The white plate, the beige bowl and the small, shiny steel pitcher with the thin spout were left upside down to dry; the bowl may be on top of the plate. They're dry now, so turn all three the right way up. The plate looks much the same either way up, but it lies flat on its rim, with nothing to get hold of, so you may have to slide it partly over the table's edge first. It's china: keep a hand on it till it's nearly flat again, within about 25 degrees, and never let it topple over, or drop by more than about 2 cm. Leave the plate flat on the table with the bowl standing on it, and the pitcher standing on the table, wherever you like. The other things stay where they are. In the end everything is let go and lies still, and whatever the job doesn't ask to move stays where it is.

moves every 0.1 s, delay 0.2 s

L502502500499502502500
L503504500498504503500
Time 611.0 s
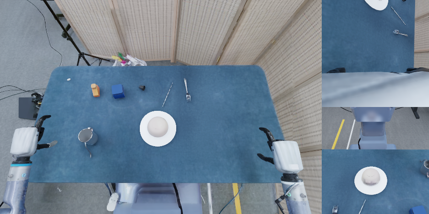C568 R598653274457576548491443582100e612592194 L383658287540572557499438579104e376596202

L506508500495509507500
L509511500494512509500
L511512500493513510500
L511514500493514511500
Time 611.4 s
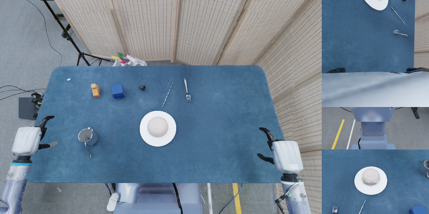C568 R598653274457576548491443582100e612592194 L384660287540577550509442581104e376594204

L511513500493514511500
L511513500493514511500
L511513500493514511500
L510513500493514511500
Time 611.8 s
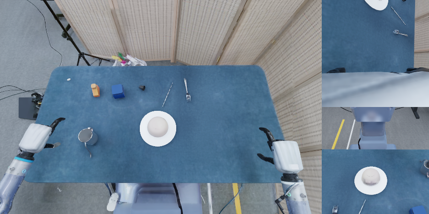C568 R598653274457576548491443582100e612592194 L389666287536587535533454582104e377591209

L511513500492514510500
L511513500492514511500
L511513500493514511500
L511513500493514511500
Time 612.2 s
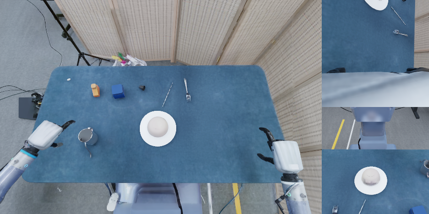C568 R598653274457576548491443582100e612592194 L393671287527594519555469578104e379587215

L510513500493514511500
L509512500494512509500
L507508500496509507500
L506507499496507505500
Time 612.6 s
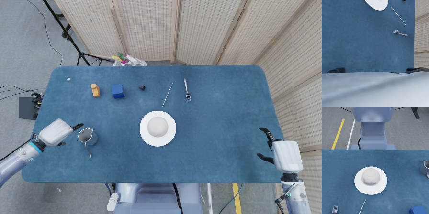C568 R598653274457576548491443582100e612592194 L398677287515599505572485568104e381584222

L505506500497506505500
L504507500497506505500
L505506500497506505500
L503504500498504503500
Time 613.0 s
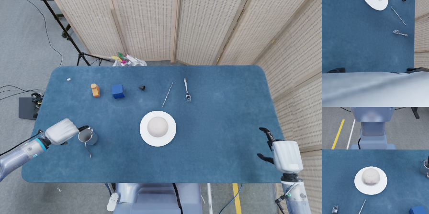C568 R598653274457576548491443582100e612592194 L400680287508600499579494561104e384583226

L503504500498504503500
L503506499497505504500
L504504500498504503500
hold
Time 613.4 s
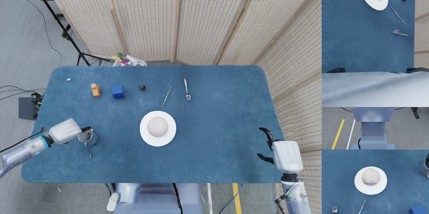C568 R598653274457576548491443582100e612592194 L401681287503600495583500556104e385582229

hold
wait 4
L502509500
L505517500
L505521500
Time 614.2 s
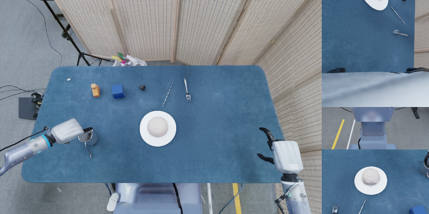C568 R598653274457576548491443582100e612592194 L402683287500600494585503553104e386583230

L503518501
L502515500
L502512500
L501510501
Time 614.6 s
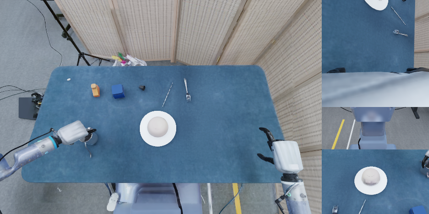C568 R598653274457576548491443582100e612592194 L404690287500600494585503553104e387589231

L500505501
L500504500
L500506500
L501507500
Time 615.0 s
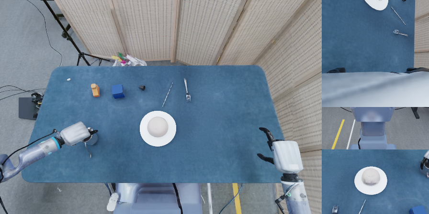C568 R598653274457576548491443582100e612592194 L404694286500600494585503553104e387593231

L501507501
L501505501
hold
hold
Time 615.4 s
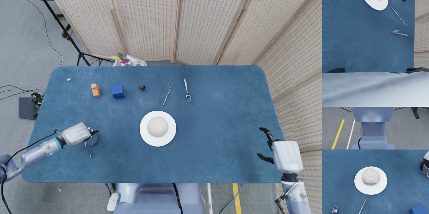C568 R598653274457576548491443582100e612592194 L404696286500600494585503553104e387595230

L499501499500499499460
L499501499500499499460
L500501499500499500460
L499501499500500500460
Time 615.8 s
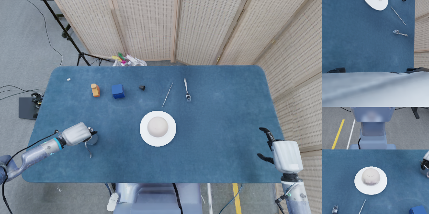C568 R598653274457576548491443582100e612592194 L404696287501600495585502553074e387596230

L499501499499500500460
L499501499499500500460
hold
hold
